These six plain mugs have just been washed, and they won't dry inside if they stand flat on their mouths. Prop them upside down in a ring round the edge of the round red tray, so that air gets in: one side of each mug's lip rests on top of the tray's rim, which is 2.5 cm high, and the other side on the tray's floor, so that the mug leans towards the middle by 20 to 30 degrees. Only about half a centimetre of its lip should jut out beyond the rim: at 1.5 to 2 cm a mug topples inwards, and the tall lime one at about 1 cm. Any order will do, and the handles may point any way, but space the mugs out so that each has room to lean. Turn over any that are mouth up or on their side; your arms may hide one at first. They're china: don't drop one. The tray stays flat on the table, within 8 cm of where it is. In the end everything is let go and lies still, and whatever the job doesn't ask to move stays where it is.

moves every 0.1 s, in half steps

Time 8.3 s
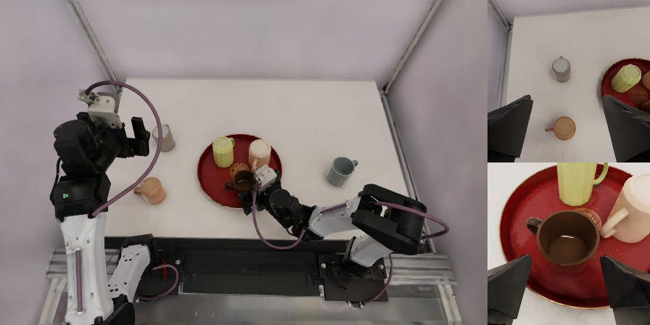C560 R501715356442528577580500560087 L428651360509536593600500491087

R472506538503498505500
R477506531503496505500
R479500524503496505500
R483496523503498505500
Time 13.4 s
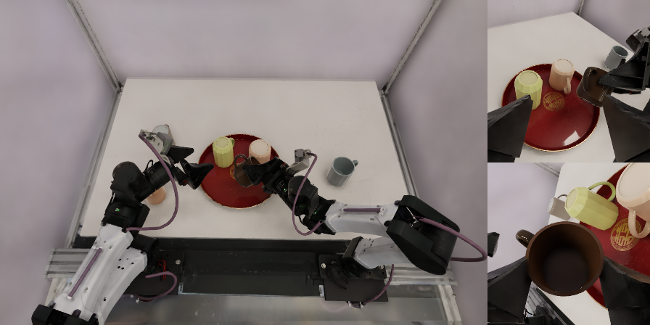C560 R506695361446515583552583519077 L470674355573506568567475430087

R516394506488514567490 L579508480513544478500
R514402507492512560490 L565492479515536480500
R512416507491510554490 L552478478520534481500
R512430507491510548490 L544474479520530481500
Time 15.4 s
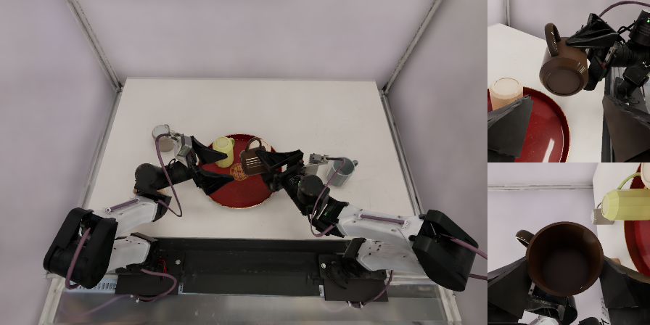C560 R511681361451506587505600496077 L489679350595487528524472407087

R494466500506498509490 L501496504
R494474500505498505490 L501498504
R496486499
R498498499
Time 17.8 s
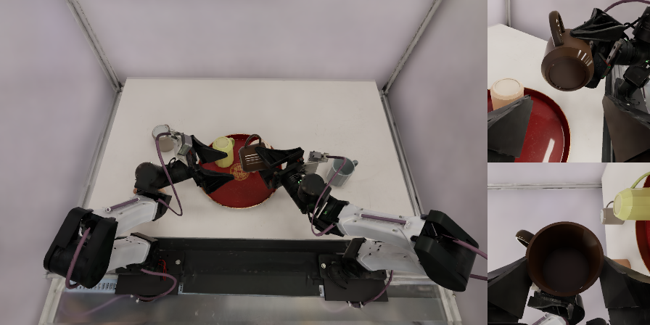C560 R510677361451503587502600498077 L489678351595487529524472407087

L534474514505502497500
L540482512
L546496511500502500500
L549500512498500500500
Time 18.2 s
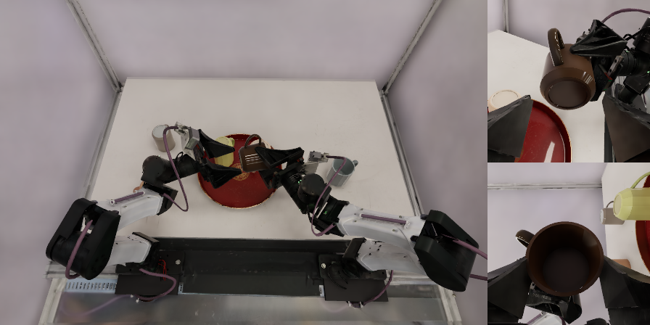C560 R510677361451503587502600498077 L495675354595486527522472407087

L535502510
L533500508
L529496507
L533494506
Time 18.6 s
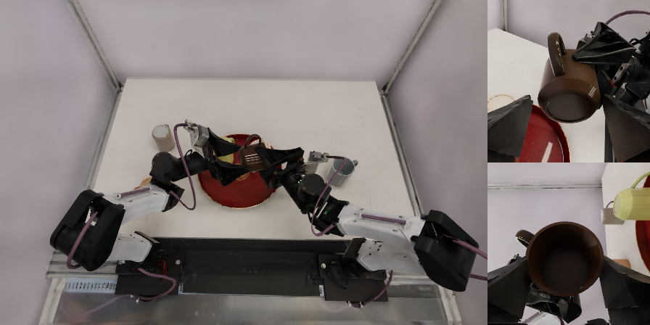C560 R510677361451503587502600498077 L500676355595486528523470407087

L526494506
L522496505
L519496501
L523494500
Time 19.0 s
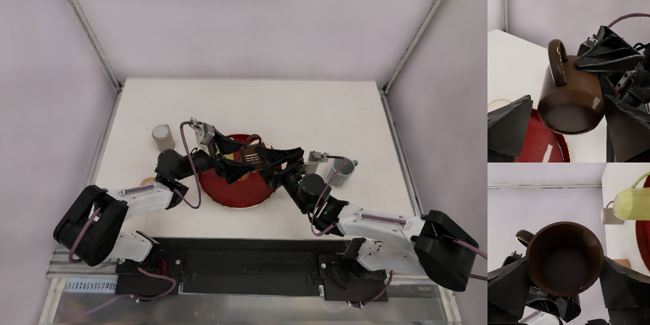C560 R510677361451503587502600498077 L503675357595486529524470408087

L518496498
L509500496
L500506492505502503500
L500504492505502503462
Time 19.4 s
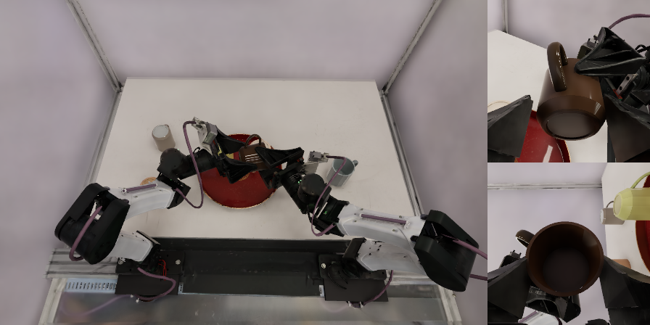C560 R510677361451503587502600498077 L504675357595487529524470408087

L500504492504502501462
L498504492502502501472
L498504492502502501477
L499504494502502501477
L500504492502502501477
L500504492
L498504492
L499504494
L499504494
L499504494
L499504494
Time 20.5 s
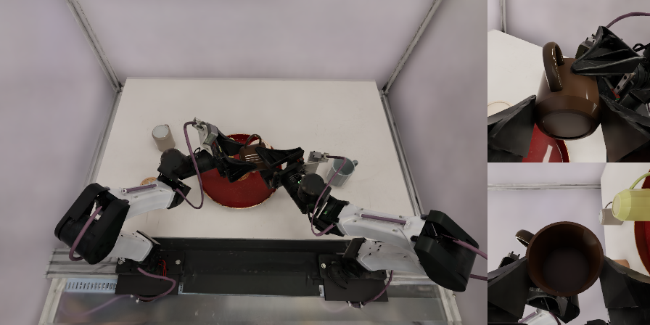C560 R510677361451503587503600498077 L505675356595487528523471407073

L497504497
L499504496
hold
hold
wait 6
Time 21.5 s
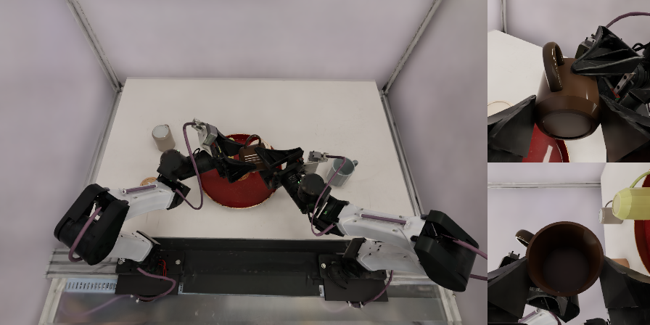C560 R510677361450503587503600498077 L504676356595486528523471407073

R500498500500502502514
R500498500500502502510
R500498502500502502509
hold
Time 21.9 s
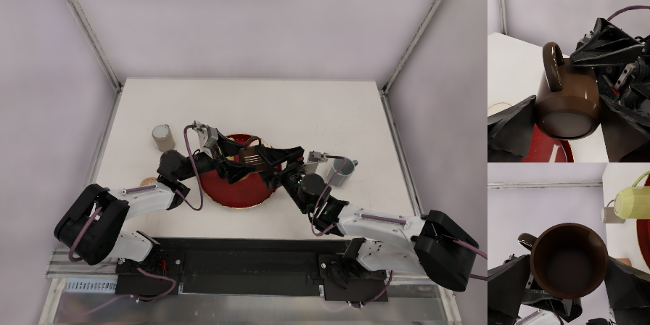C560 R510677361450503587502600498087 L504676355596487526523476406073

L501498504491498498490
L501498504491498496490
L501498504491498496490
R513504486 L501498504491498498490
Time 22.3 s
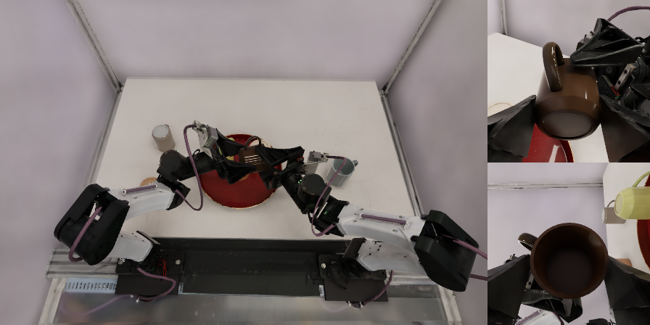C560 R510676361450502587501600498087 L504676355595487527523475406073

R523506469500504498500 L501500504493500498490
R532508455
R538512445 L499502504
R546514453496502493500 L497506513499494502490
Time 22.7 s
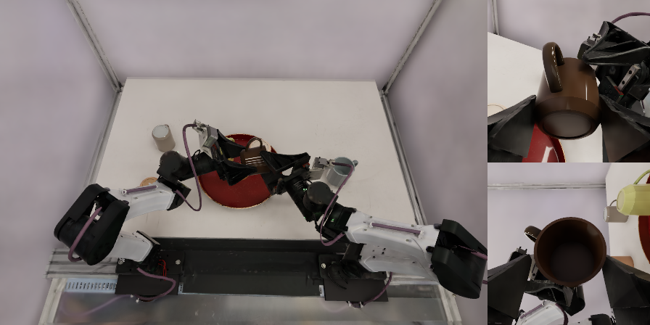C560 R513674355452500588500600500087 L505675353596485524519472406073

R550518461494504491500 L496508516499492504490
R564512486490508486500 L496508516501492504490
R573506504487510483500 L497506513501494504490
R573518521481512476500
